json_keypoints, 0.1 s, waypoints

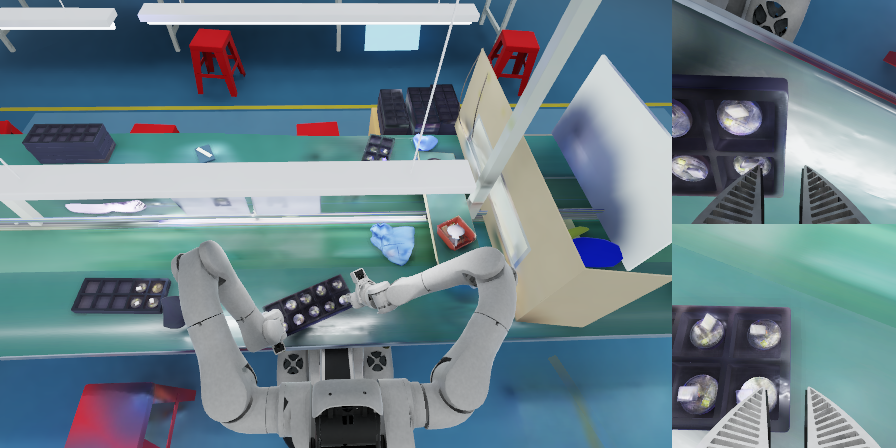R 465 -66 69, 41 20 -89, 43 -91 0, 32. L 368 261 66, 41 19 -89, -43 90 0, 33. Camera -106 37 1385, 57 -3 -82, -2 -100 2
{"right": {"points": [415.5, -89.0, 175.9, 454.0, -42.2, 69.2, 476.0, -88.9, 69.1]}, "left": {"points": [318.9, 238.0, 173.4, 356.3, 284.9, 66.1, 378.9, 237.1, 66.2]}}

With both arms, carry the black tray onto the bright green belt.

{"right": {"points": [420.1, -86.5, 171.1, 459.0, -40.9, 64.5, 479.7, -83.8, 64.3]}, "left": {"points": [329.2, 240.2, 170.6, 367.2, 286.2, 63.5, 389.2, 240.7, 63.7]}}
